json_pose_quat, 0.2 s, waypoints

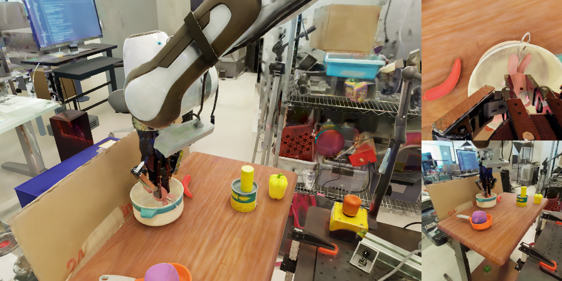R 660 -32 68, -2 0 -100, 22 98 0, 21. Camera 318 422 486, 38 -80 -46, -90 -43 0
{"arm": {"position": [0.660, -0.032, 0.068], "rotation": [0.011, -0.108, -0.994, 0.000], "gripper": 0.021}}

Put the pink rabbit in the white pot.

{"arm": {"position": [0.670, -0.032, 0.028], "rotation": [0.001, -0.111, -0.994, -0.003], "gripper": 0.000}}
